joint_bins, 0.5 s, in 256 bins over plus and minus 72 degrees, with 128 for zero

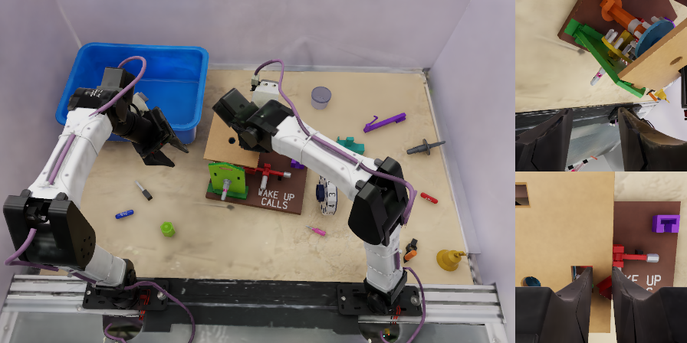R joints 50 113 107 -58 35 51, 348 -6 182, 65 -10 -76, -16 -99 -1, 17. L joints -4 87 81 -67 26 -41, 288 189 206, 22 -45 -87, 49 -72 50, 44. Camera -158 -1 963, 47 0 -88, 2 -100 2

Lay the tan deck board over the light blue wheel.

126 130 132 124 123 128 8 128 128 128 128 128 128 126
